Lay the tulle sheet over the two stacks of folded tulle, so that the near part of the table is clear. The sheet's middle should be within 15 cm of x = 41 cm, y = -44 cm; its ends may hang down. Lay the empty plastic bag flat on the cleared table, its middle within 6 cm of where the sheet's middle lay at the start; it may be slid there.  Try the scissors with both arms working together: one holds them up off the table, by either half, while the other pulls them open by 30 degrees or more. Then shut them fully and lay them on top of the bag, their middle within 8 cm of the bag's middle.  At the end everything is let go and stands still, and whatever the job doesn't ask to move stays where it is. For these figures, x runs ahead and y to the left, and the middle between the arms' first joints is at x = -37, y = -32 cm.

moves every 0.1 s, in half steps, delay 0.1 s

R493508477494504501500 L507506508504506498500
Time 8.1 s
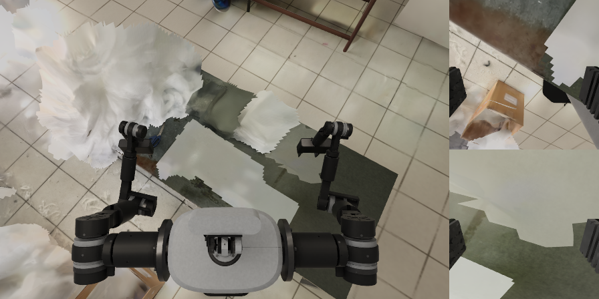C566 R607816384498600498600502500080e617795317 L395818381499600494600501501080e393796315

R488516453489510501500 L515514514510510497500
R479528423482518504491 L521524519515516497491
R469536400476522504491 L529532525518522493491
R466538393476522504491 L529536525518522493491
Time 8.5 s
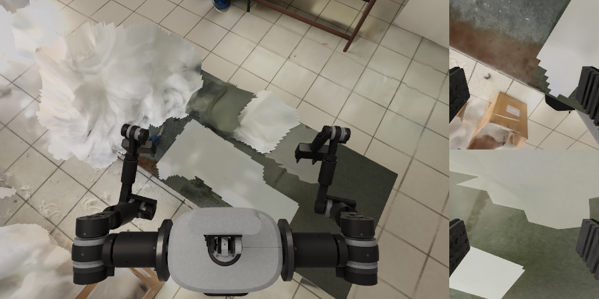C566 R603819372496599489599503490073e613798312 L399821385502600504600499491074e393798312

R466538393476522504493e482530435 L529536525519522495493e505518464
R466540390474522505491e484530432 L529536525519522495491e507518462
R469538390474522505493 L532536524519522492492
R466538390474524505492 L530534523519522492490
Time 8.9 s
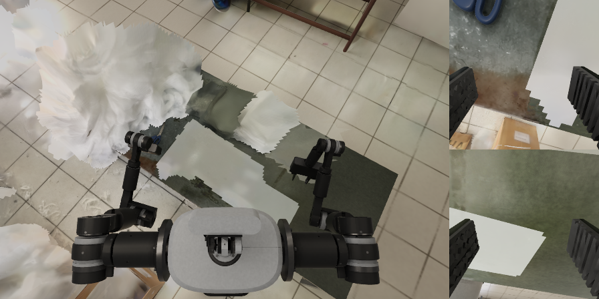C566 R596826350490596473596503473061e609805298 L406828392508598519596497474063e393802305

R466538390474524505493 L530536523519522495492
R469538390475522503491e586510418 L530536523519522495491
R479538390476518502493e596502418 L528536522518522493492
R487538399477514500492 L524536521514518495491
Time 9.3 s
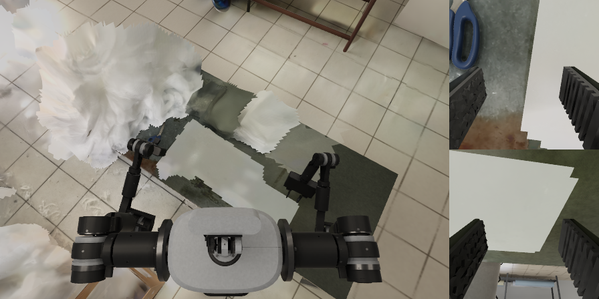C566 R586833327478589459589501455049e615808283 L413833398518592534590498457050e391804298

R485536408480514500494 L521536519512514497493e504508478
R483532424486512502500e571486444 L519532515510512497500e511506483
R496532434488506499500 L517532511505508496500
R499530449491502498500e547486465 L513530510
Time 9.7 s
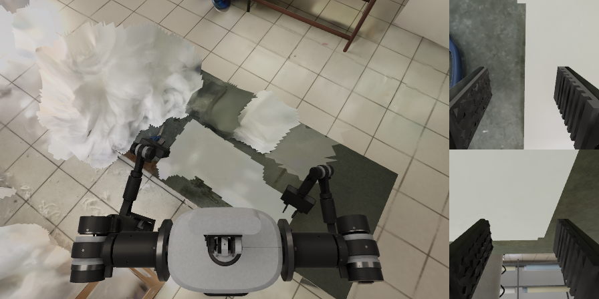C566 R582840310472583451584497446043e630806270 L418839402524588540585501447044e391806294

R496528459 L508530506
R500522470 L506522505
R499516479e536486490 L505516504
R501510488e533488500 L503510502
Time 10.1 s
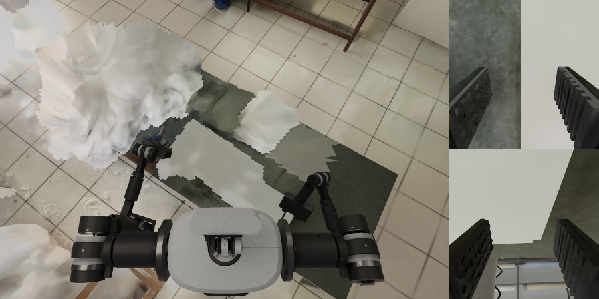C566 R580845303472582450584496446042e635805265 L419844404525588540584501446044e391806293

R509506495 L500506500
R506502499
R504502498
R504502498
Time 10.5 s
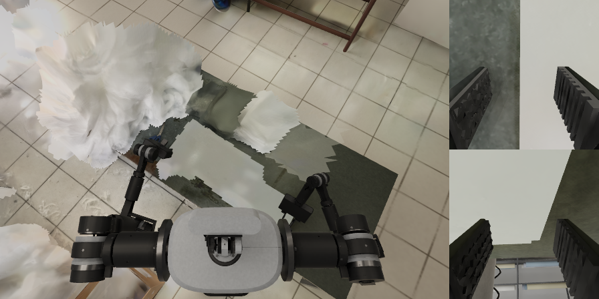C566 R580845302472582449584496447042e639803265 L420845404525588540584501446044e392806293

hold
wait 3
R501500498
R504502498
R504502498 L500502500
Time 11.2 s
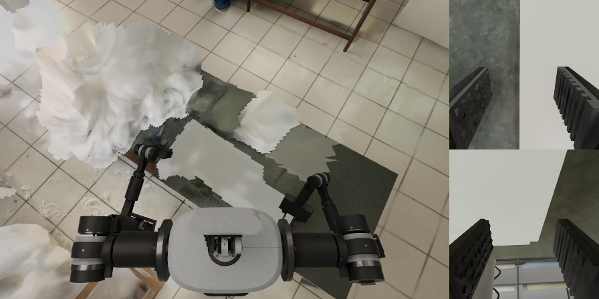C566 R580845302472582449584495446042e639803265 L420845404525588540584501446044e392806293

R502502497
R502502497e522492502
R505502496e525490504
R509502495 L500502500
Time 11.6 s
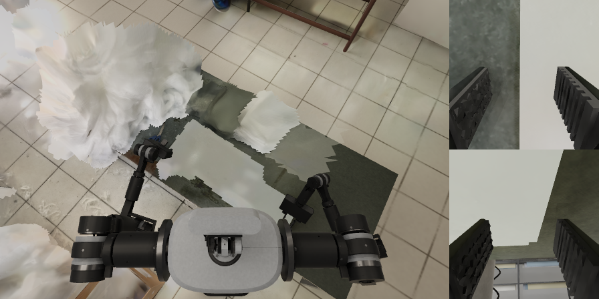C566 R581846301472581449584495446042e641802264 L420845404525588540584501446044e392806293

R505500496
R504502498 L500502500
R503502500
R502502497e520490503 L500504500
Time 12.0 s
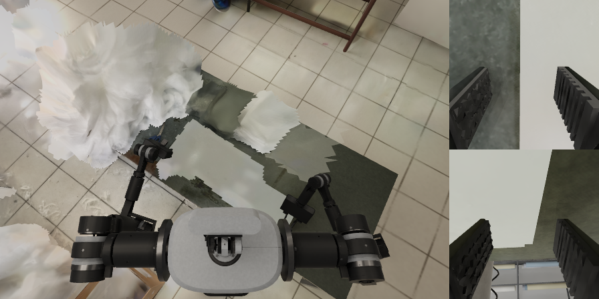C566 R582846301472582449584495446042e643801264 L420846404525588540584501446044e392806293

R502502497e523488503
R508502496
R505502496 L500502500e511502499
R505502496 L500504500e512502497
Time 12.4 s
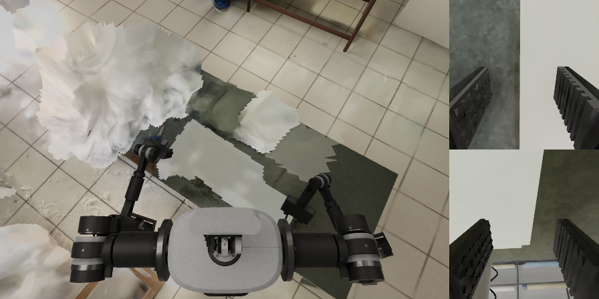C566 R583847300472582449584495446042e646800265 L420846404525588540584501446044e392806293

R504502498 L503504500
R502504497e520490503 L498504499
R502504497e522488504
R508502496 L499504502
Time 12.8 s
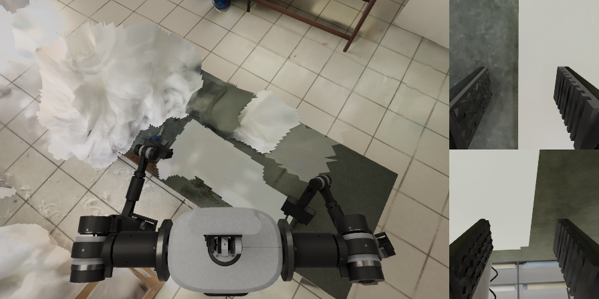C566 R583847300472581449584495446042e648799265 L420847404525588540584500446044e393806293

R504502498 L499504502
R501504498 L500504500
R500504500 L500506500
R500504500e515490507 L498506499
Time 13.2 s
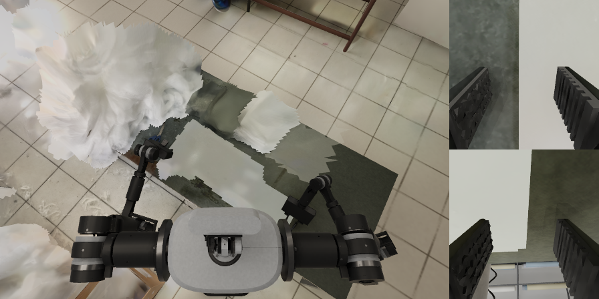C566 R584848300472582449584495446042e650798265 L420847404525588540584500446044e393806293

R500506500e518490506 L498506499
R504506498 L500506500
R500500500 L500500500
R500500500 L500500500
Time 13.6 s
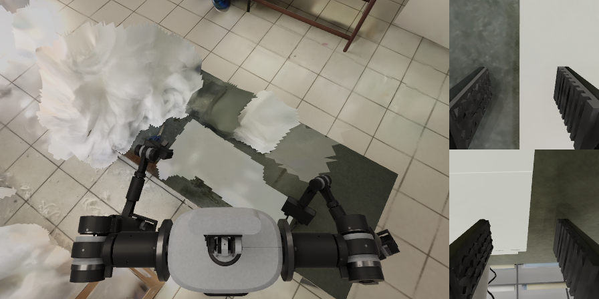C566 R584849299472581449584495446042e651797266 L420848404525588540584500446044e393806292

hold
hold
hold
L500502500
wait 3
L502504504
L502506504
hold
hold
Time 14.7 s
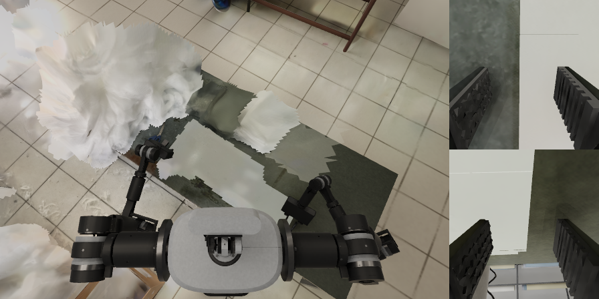C566 R584849299472581449584495446042e651797266 L420849405525588540584500446044e393806293

R500500500500500500460 L500500500500500500460
R500500500500500500460 L500502500500500500460
R500500500500500500474 L498502499500500500473
R501500498498500499492 L496502499500500500491
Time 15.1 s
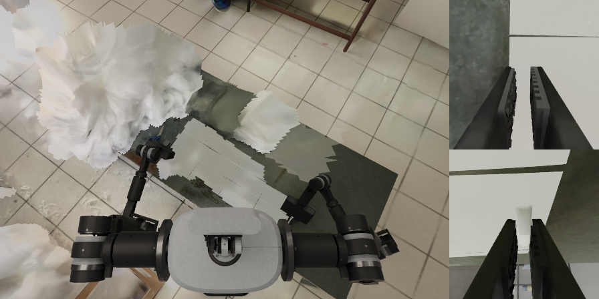C566 R582848301471582450584497446009e651797266 L423849404527588539584499446009e394806292

R504502498498500499492 L492502501500500503492
R503500500500500500492 L496498499500500503492
L494498501502500501492
R504502498 L496500502
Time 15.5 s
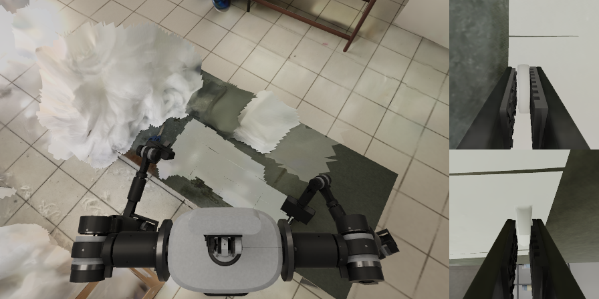C566 R582848301471582450584497446009e651797266 L423849403527588539584499446009e394807292

R502502497 L496500502
L494500501
L494500501
R500500500 L500500500
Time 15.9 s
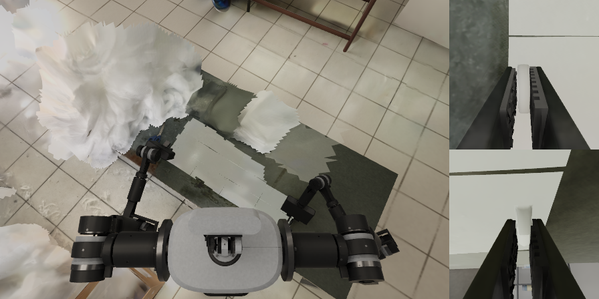C566 R583849301471582450584497446009e651797266 L423849403527588539584499446009e394807292

hold
R500500500 L500500500
R499500502 L501498498
R497500500
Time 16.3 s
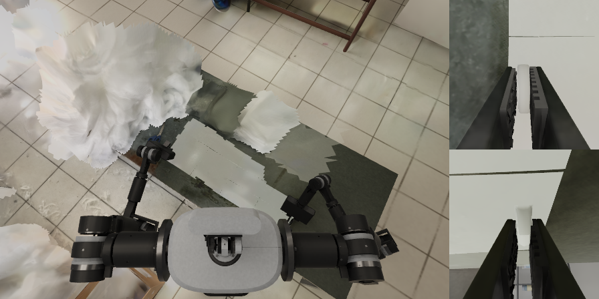C566 R582849301471582450584497446009e651797266 L423849403526588540584499446009e394807292

R497500500 L501498498
R497500500 L501498498
hold
hold
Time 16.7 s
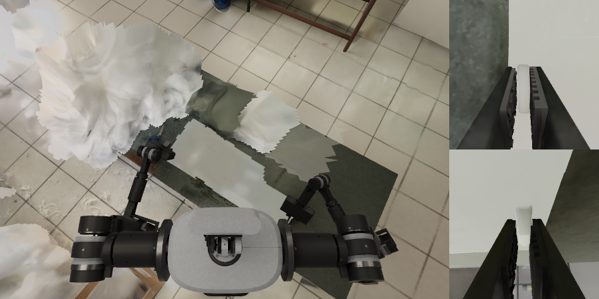C566 R582849301472582450584496446009e650798267 L423849403526588540584500446009e395807292

hold
hold
hold
R500494500 L503492500502500504492
R499490502498500496492 L504484498504500508492
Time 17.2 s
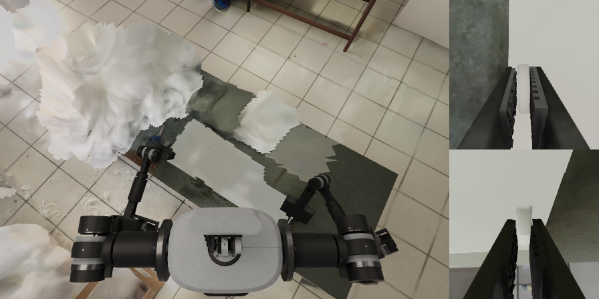C566 R582849300472582449584496446009e650798267 L423849403525588540584501446009e395807291

R498484503495500491492 L505470496510500513492
R495480504493500489492 L508462496514500518492
R495478506495500491492e495500536 L512460494513500520492
R494476508495500491492e497498540 L515458494513502520492
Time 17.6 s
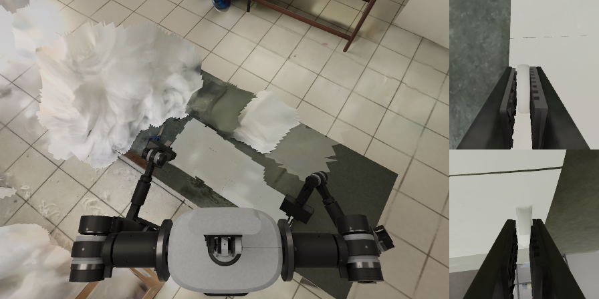C566 R582845300477581446584488447008e648799271 L423842403514587547583515447008e397808289

R495474509494498488492 L518456493514502521492
R494474511493498489492 L519454492516500522492
R495472514493500489492 L525450491517500523493
R495470516493500487492 L527448491518500526493
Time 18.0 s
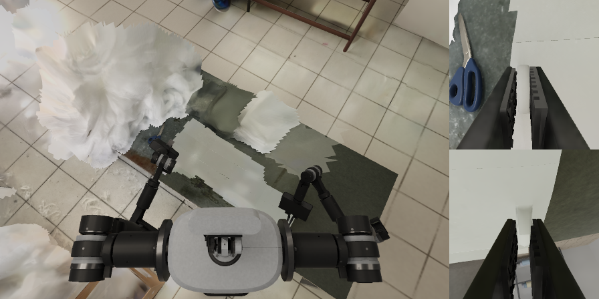C566 R582840301485579441582477448008e645799279 L425832402498582557579536450008e401809287

R495476514495500491492 L525460494513502520493e502500504
R491482511496500495492e494494534 L521472496509502515493e491500508
R496490505e503494522 L507486498505500509493
R502498504 L504498498
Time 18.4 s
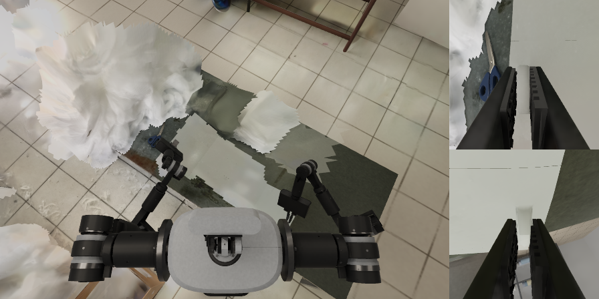C566 R581835303490577437580469449008e642799285 L429824401488575564573551454008e403809287

hold
hold
hold
hold
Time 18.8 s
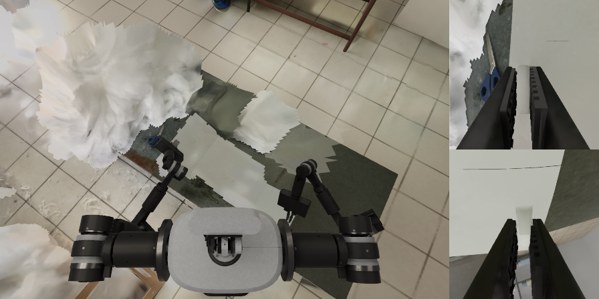C566 R581835303490577437580469449008e642799286 L430824401487575565572552454008e403809287

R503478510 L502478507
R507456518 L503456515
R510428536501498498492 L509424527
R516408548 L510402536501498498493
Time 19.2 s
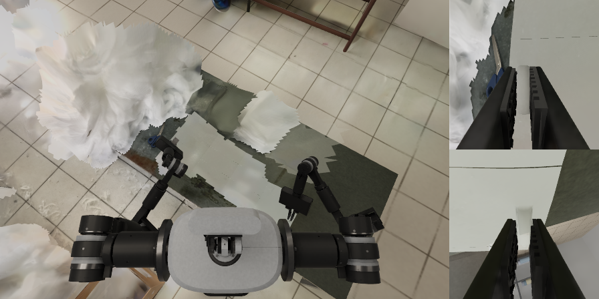C566 R583828306491577437580468450007e642798290 L429818402486576564572552454007e404807292

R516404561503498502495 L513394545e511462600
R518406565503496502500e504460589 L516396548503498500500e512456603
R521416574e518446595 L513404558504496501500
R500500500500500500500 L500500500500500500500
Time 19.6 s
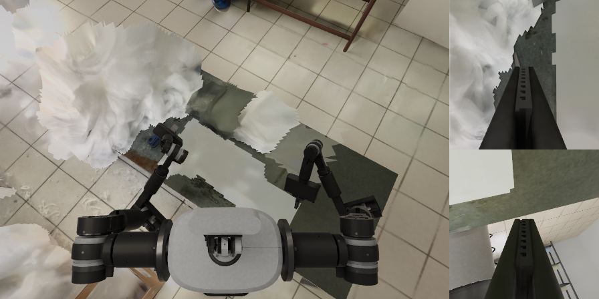C566 R586808317492577437582469452000e640794304 L432797411486575564574551456000e408801309

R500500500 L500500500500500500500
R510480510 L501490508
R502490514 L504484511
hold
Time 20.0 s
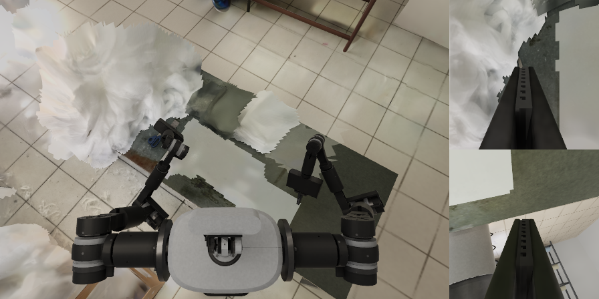C566 R588806319492577437582469452000e642791308 L432795413485575564574551457000e409799312

hold
R501516493503498502514 L495520496496500495514
R500532487505500506508 L492540494493500487508
R504552478505500509506e549496457 L483570489487500480507
R506568469507500511506e558494441 L477590484484500475506e454518465
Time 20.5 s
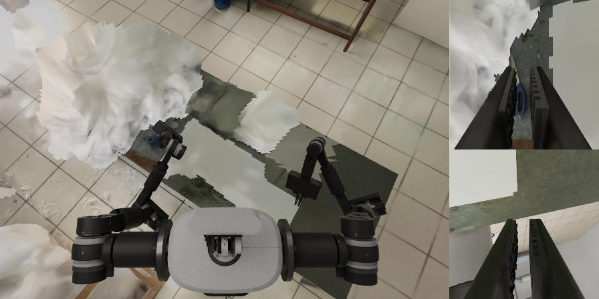C566 R587811318489578439583474451010e645791304 L432802412491579561577544454011e408800310

R511572466507502511513 L472598484481500473512e448518462
R510572465509502512511 L468596486482500474510
R510570465507502511513 L469594484484498475513
R510568465505500509510 L472592484483500477511
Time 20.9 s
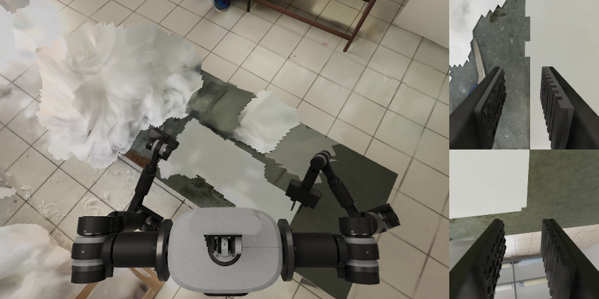C566 R587826312480581445585486449028e655791291 L428821409510586551583521449028e400804302

R507562468504500508510 L475582486486500482510
R506556472504502508507 L476572489489498484507
R504552478504502505500e523490464 L483564489491500488500
R504546478e518490476 L483556492493500492500
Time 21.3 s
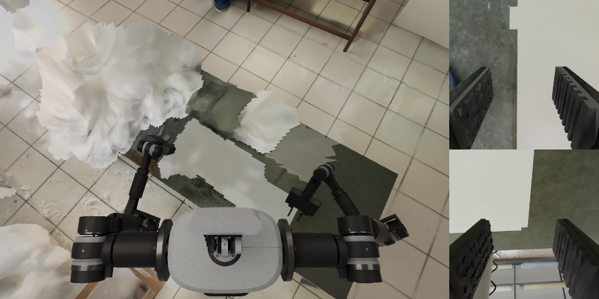C566 R588839307474582449585495448042e660790279 L424837407522588542585504447041e396805297

R505532484 L489538494
R503520490 L494524495
R501510496 L497510498
L498504499
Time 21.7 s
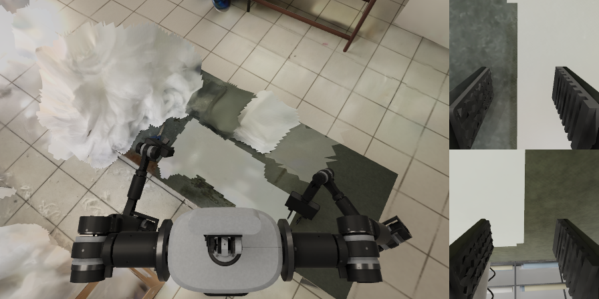C566 R588845305474582449585495448042e662789276 L422845406525588540585500447041e394806295

hold
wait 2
R499502502 L500502500
R499504502
R499504502 L500504500
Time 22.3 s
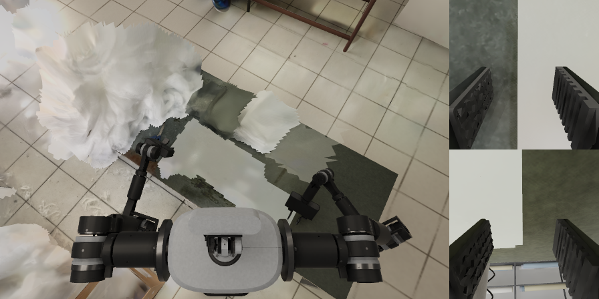C566 R588845305474582449585495448042e662789276 L422845406525588540585500447041e394806294

R499504502 L499506502
R499504502e511490509 L499506502
R499504502e513488510 L499504502
R503504502 L499504502
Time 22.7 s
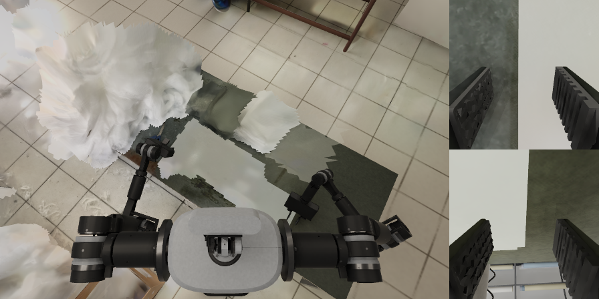C566 R588846305474582449585495448042e662789277 L422846406525588540585500447041e394806294

R500506503 L500506500
R499506502 L500506500
hold
R499502502e509490507 L500504500
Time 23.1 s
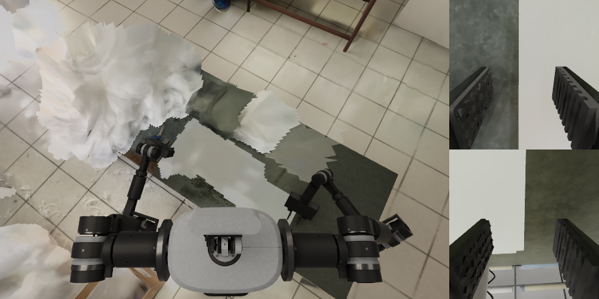C566 R588847305474582449585494448042e663788278 L422847406525588540585500447041e394806294

R499504502e513488510 L500504500
R504506501 L500506500
R502504501 L500506500
R500504500 L498506499e511502496
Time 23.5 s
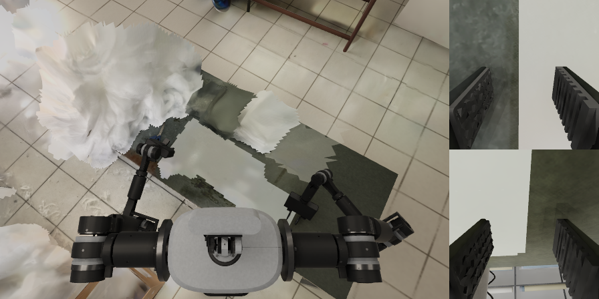C566 R588848305474582449585495448042e664787279 L422848406525588540585500447041e394806294

R500506500 L500506500e511502496
R500506500 L503506500
R500500500 L500500500
R500500500 L500500500
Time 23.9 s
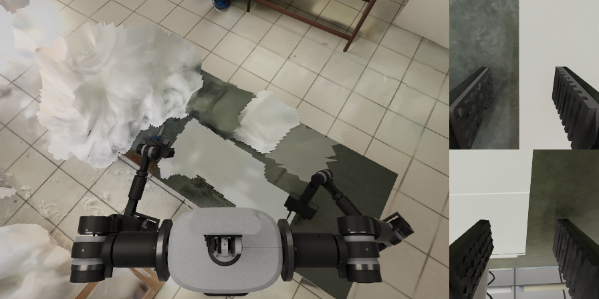C566 R588849305474582449585495448042e664787279 L422849406525588540585500447041e395806294

hold
R500500500
R500496500
R500496500
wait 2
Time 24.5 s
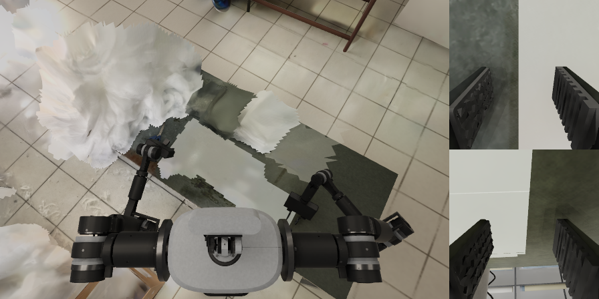C566 R588849305474582449585495448042e664787279 L422849406525588540585500447041e396806294

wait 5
L502506504
L502508504
L500504500
hold
R500500500500500500460 L500502500500500500460
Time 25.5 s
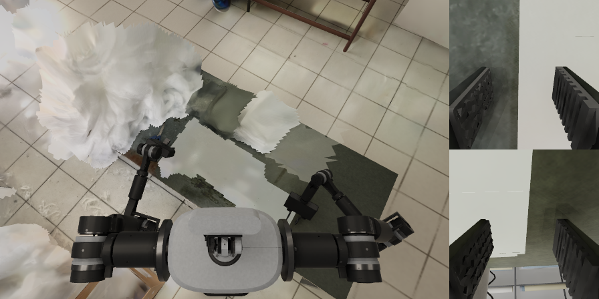C566 R588849305474582449585495448042e664787279 L422849407525588541585500447041e396806294

R500500500500500500460 L500500500500500500460
R500500503500500500475 L500500497500500500475
R502500497500500500492 L494502498499500502492
R502500497498500499492 L494500498500500503492
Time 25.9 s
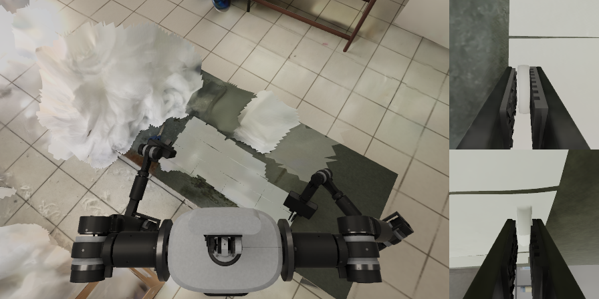C566 R586848306472582450585497448009e664787279 L424849406527588540585498447009e396806294

R502500497498500499492 L494500501502500501492
R502502497 L494500501
R502502497 L494500501
R504500498 L494500501
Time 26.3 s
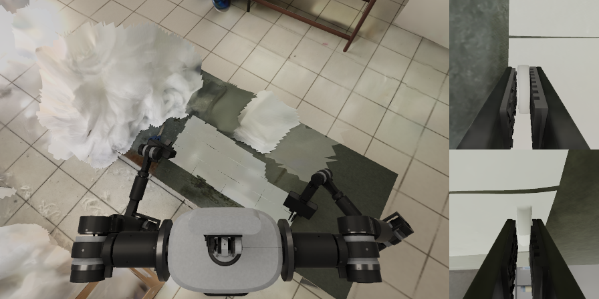C566 R586848306472582450585497447009e664787279 L424849405526588540585498447009e396806293

R504500498 L494500501
R500500500 L500500500
hold
R500500500 L500500500
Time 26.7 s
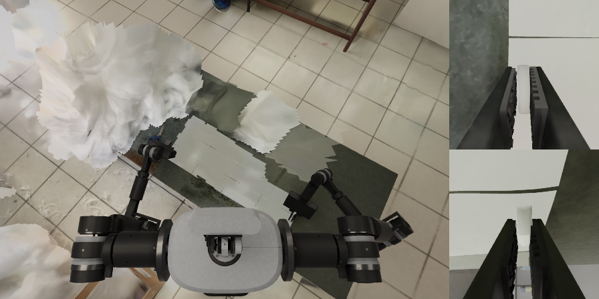C566 R586848306473582450585497448009e664787279 L424849405526588540585499447009e397806293

R497500500 L501500498
L501498498
R497500500 L501498498
R496500502 L501498498
